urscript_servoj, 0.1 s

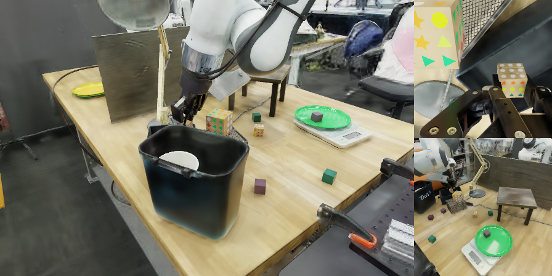R joints -10 31 26 -125 -51 167 36, 573 227 106, 29 12 -95, -38 93 0, 29. Camera 24 560 428, 70 -52 -50, -60 -80 -2
servoj([-0.1762, 0.5439, 0.4618, -2.1801, -0.8856, 2.9211, 0.6258])
rq_move(169)

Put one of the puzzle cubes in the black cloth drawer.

servoj([-0.1617, 0.6260, 0.4480, -2.0932, -0.8995, 2.9254, 0.5839])
rq_move(254)
